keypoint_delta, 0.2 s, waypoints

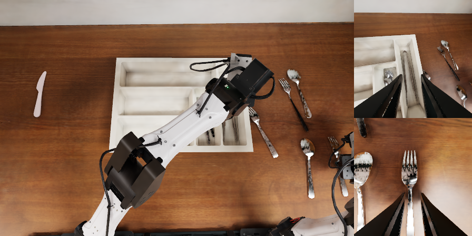R 517 871 199, -2 94 35, 100 0 5, 31. L 178 736 385, 21 79 57, 97 -14 -17, 38. Camera 886, 1 93 37, 100 -1 0

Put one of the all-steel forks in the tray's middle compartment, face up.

R493505499494500495503501498 L407520469569475453583469521
